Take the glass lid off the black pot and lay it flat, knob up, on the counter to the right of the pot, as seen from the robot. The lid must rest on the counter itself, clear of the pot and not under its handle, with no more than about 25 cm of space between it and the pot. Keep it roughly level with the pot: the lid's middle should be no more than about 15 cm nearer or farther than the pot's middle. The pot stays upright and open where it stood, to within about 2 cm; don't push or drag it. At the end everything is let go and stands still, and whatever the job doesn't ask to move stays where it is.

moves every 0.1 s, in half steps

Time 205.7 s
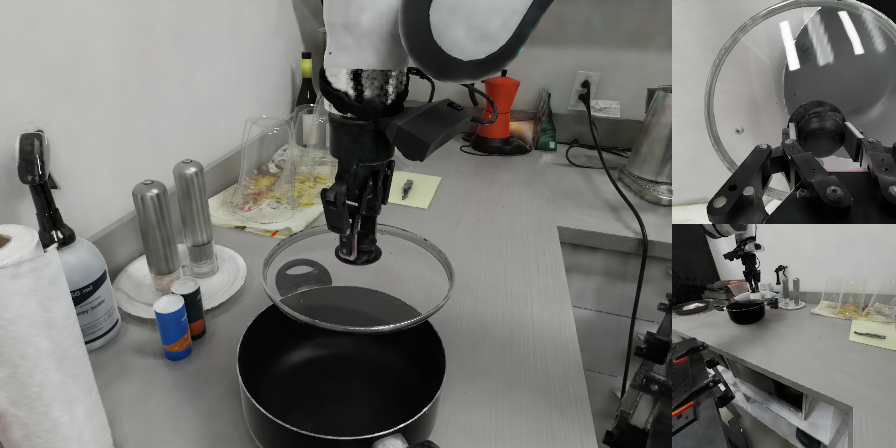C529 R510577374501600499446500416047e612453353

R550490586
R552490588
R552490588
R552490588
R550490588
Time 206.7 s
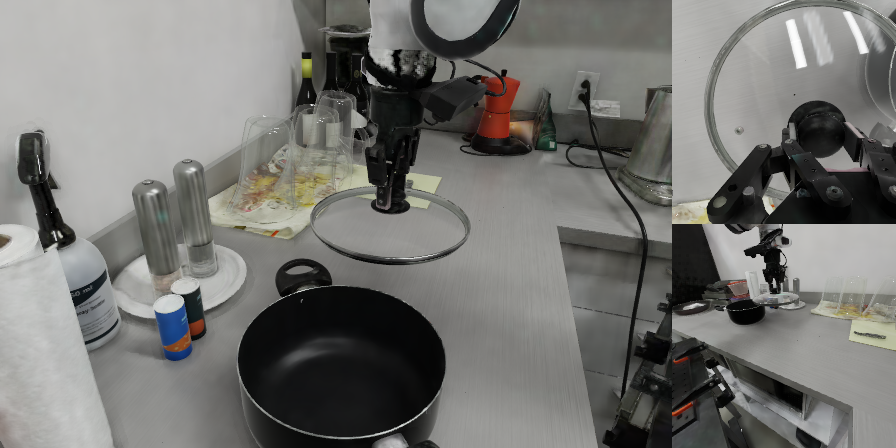C529 R524577408501600499446500416047e616453361

R531514589
R528532586
R522548581
R514568569
R508584560
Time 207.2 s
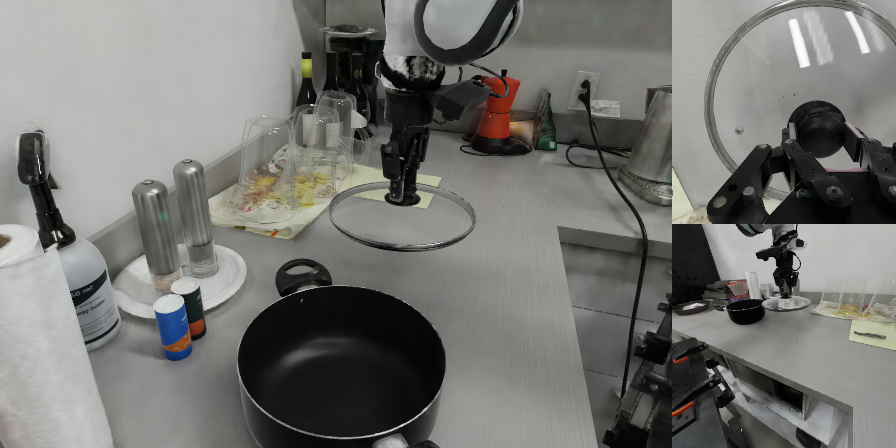C529 R530582422502600498446500416047e616456366

R503592553
R501598541
R498600534
R497596528506498503490
R496572524506496501490
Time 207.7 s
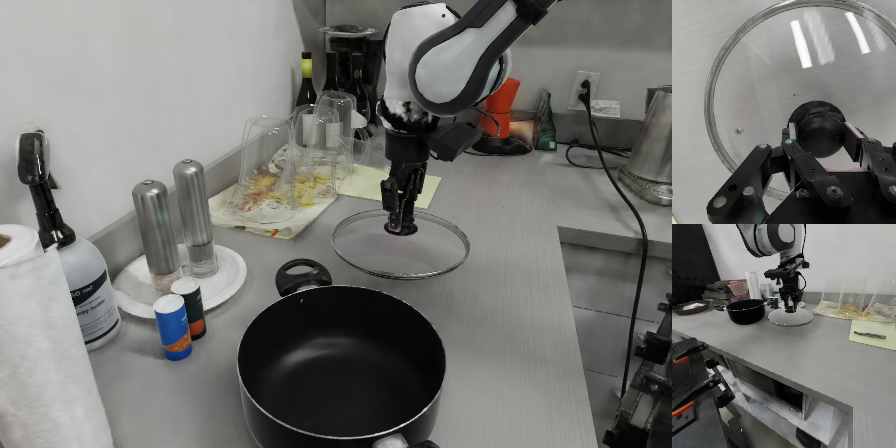C529 R531599426501600497446498416047e611464374

R497562520506496501490
R497550520506496501490
R497544518508496501490
R499540516508496501490
R500536514508496501490
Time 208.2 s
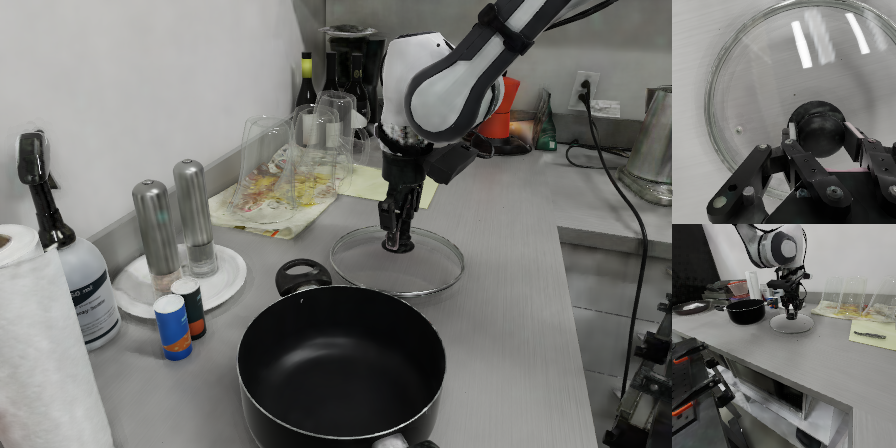C529 R531608427501600496446498416047e607469377

R500526514508498501490
R500522512508498501490
R500520512508498501490
R500522512508498501490
R502524513508498499490
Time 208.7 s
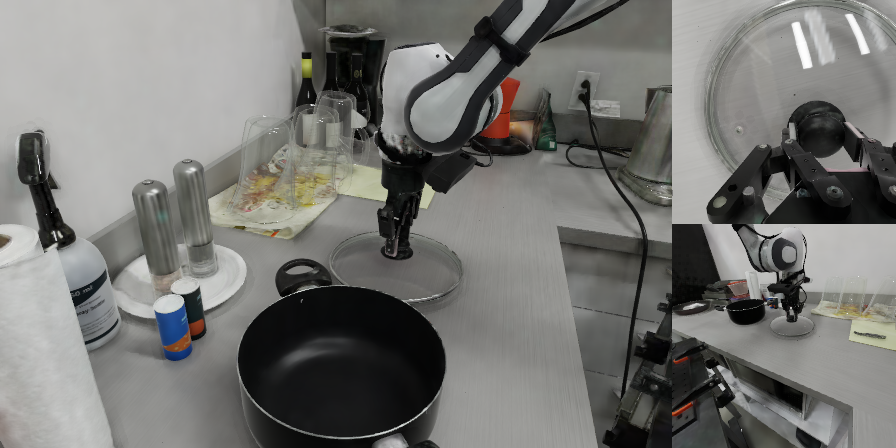C529 R531611427501600496446497416047e606471378

R502524513508498499490
R502520511508498499490
R500514510508498501490
R500508510508498501490
R503508509506498501490
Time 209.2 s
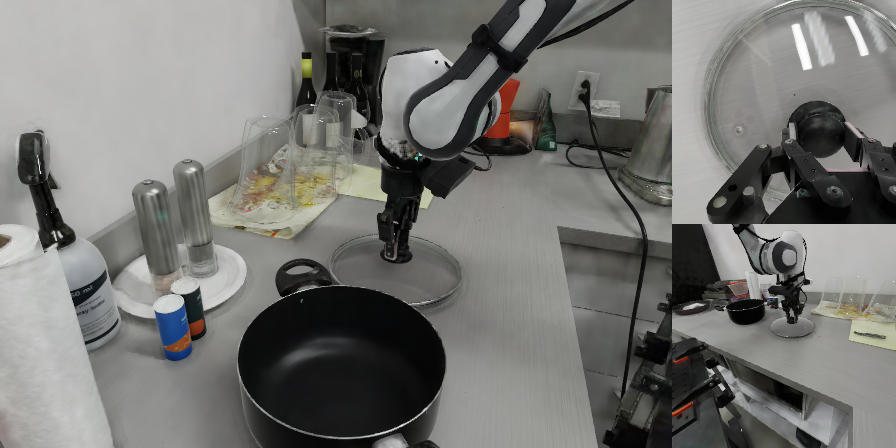C529 R530613427501600497446498416047e605472379

R503508509506498499490
R503508509506498499490
R503508509506498501490
R501506504
R502504500
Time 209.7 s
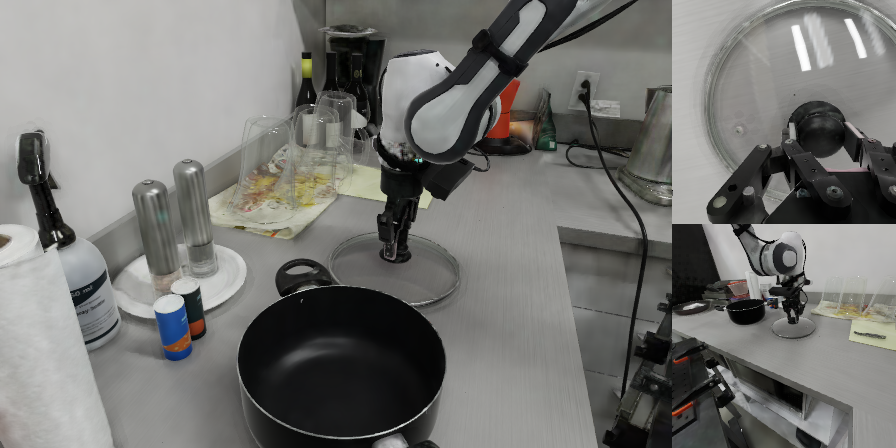C529 R530613429500600499447500415047e605472378

R505502497
R505502497
R505502497
R505502497
R505502497
R505502497
R505502495
R505502495
R505500495500500498540
R505500495500500498540
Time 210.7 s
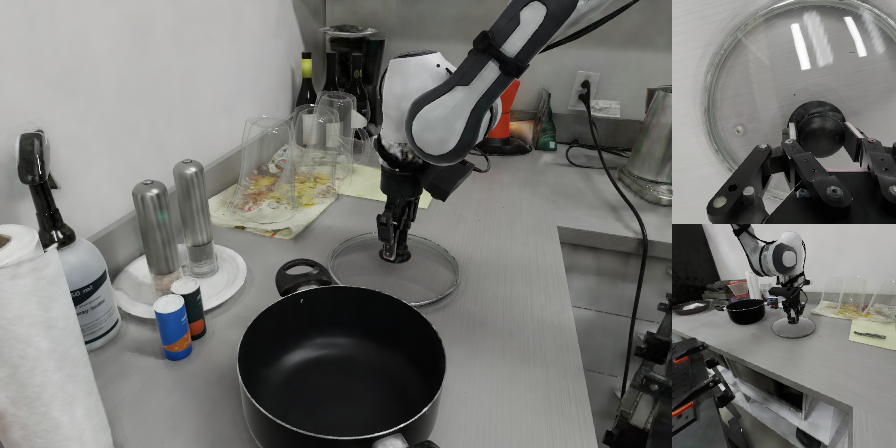C529 R530614429500600500447500415051e605472378

R505494495500500498540
R502488498500500498533
R500456500500500500524
R502426502500500500514
R502388500498500500505
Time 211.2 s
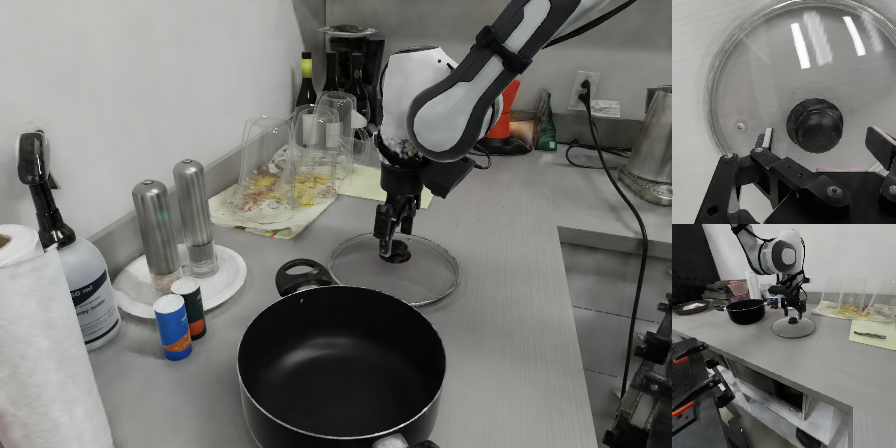C529 R530610429500600501447501415088e606470377

R507358497
R508384491
R509422485
R509464481492498499500
R509492483492498499500
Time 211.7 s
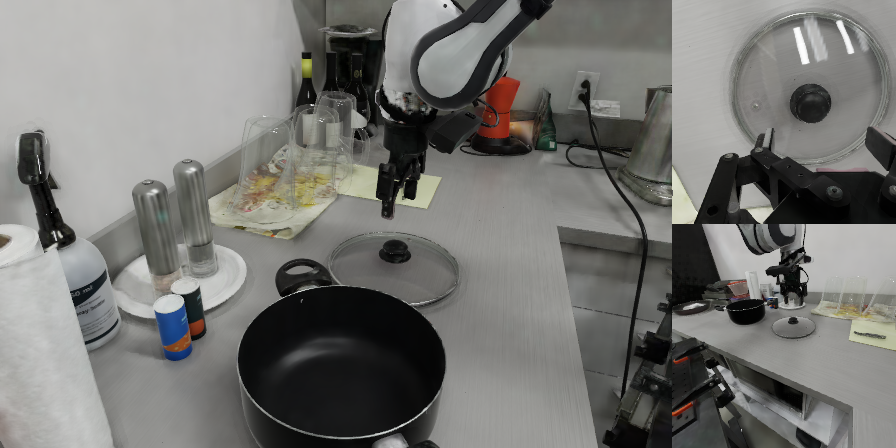C529 R530594429501600502446502416087e611462372

R504502489494498499500
hold
R496496501
R495494503
R493494505
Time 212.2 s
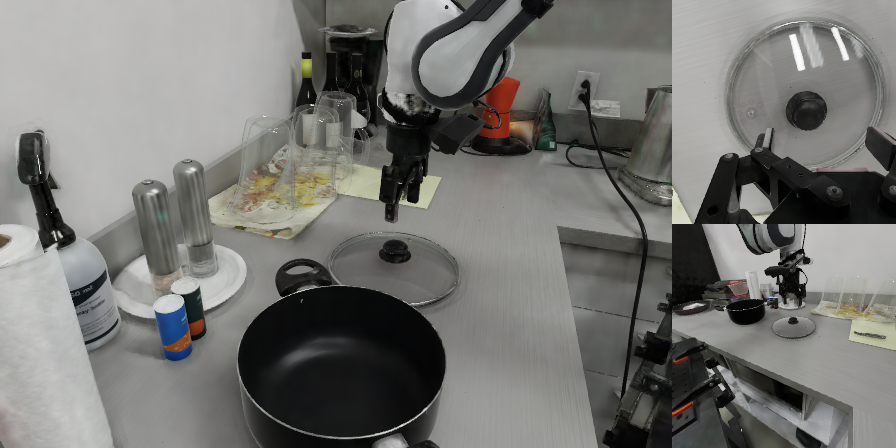C529 R531594428501600500447500415087e612462372

R495496505
R495496505
R495496503
R497498504
hold
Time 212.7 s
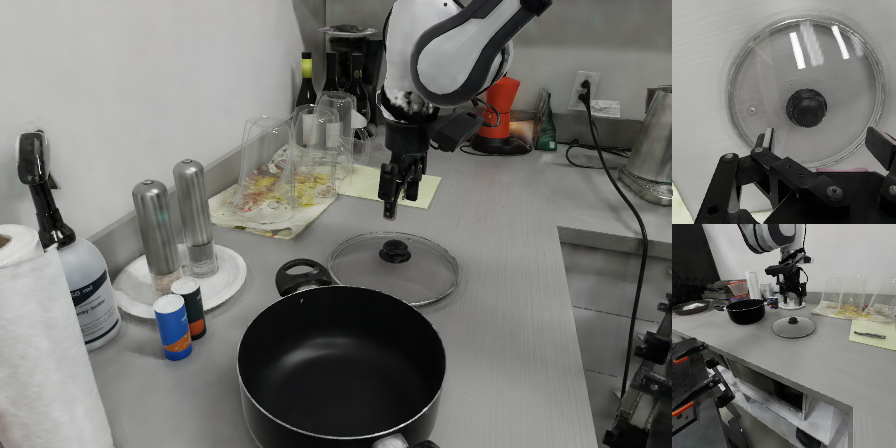C529 R531594429501600500447500415087e612462372

hold
hold
hold
hold
hold
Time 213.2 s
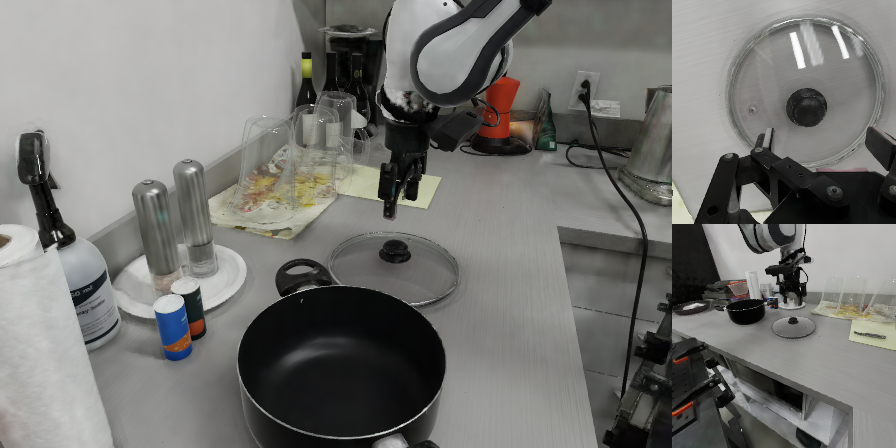C529 R531594429501600500447500415087e612462372

hold
hold
hold
hold
hold
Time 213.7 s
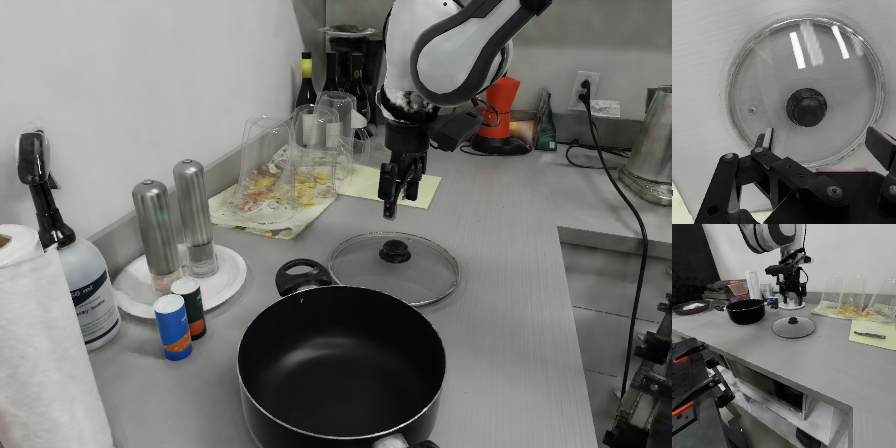C529 R531594429501600500447500415087e612462372

hold
hold
hold
hold
hold
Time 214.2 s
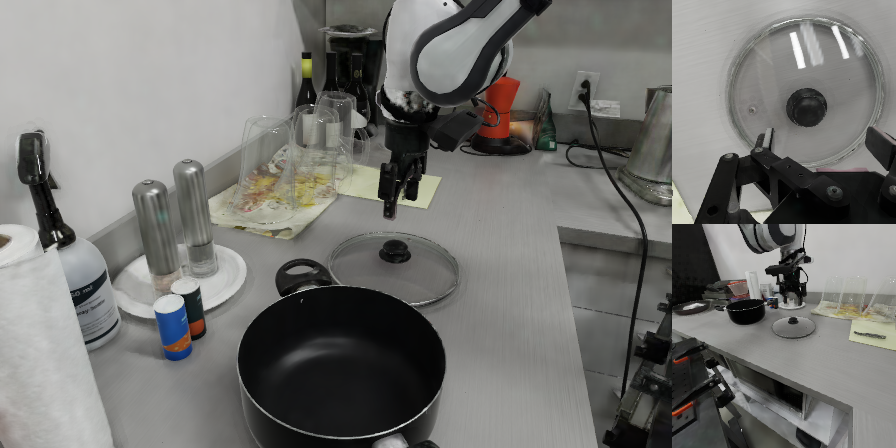C529 R531594429501600500447500415087e612462372

done
